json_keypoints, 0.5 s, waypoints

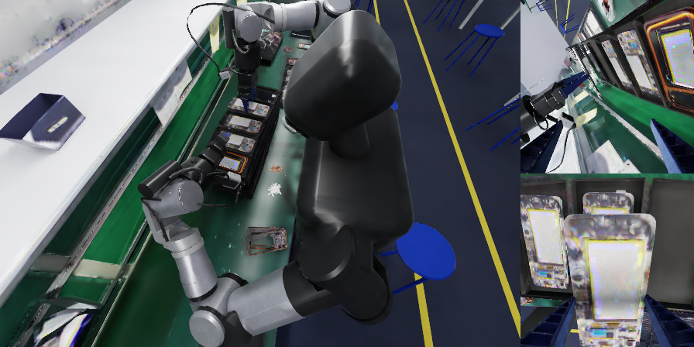R 323 -353 328, 7 11 -99, -4 -99 -11, 74. L 343 -93 370, -8 -90 -44, 49 35 -80, 96. Camera 127 285 884, 12 -50 -86, -97 -23 0
{"right": {"points": [314.6, -366.6, 447.1, 324.6, -306.6, 333.4, 320.6, -400.2, 322.7]}, "left": {"points": [351.7, 14.3, 422.1, 370.9, -73.0, 323.0, 314.4, -113.6, 416.3]}}

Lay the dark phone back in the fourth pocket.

{"right": {"points": [333.9, -426.7, 412.1, 336.4, -399.5, 292.2, 332.0, -453.0, 292.0]}, "left": {"points": [346.3, 54.4, 418.5, 375.2, -24.9, 315.2, 296.7, -66.3, 390.7]}}
